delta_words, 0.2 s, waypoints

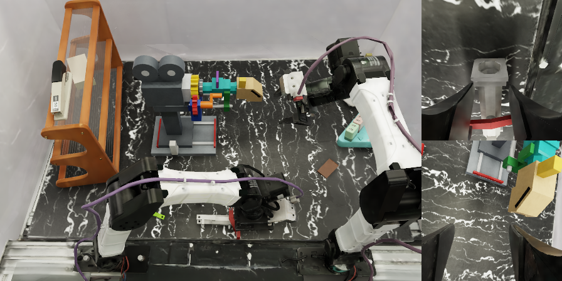R 152 652 493, -84 53 11, -13 -40 91, 66. L 65 896 277, 21 98 -1, -2 0 -100, 39. Camera 921, -3 85 52, 100 4 0

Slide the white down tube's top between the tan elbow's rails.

R right 0 open 1 L right 1 up 2 tipaway 0 close 1
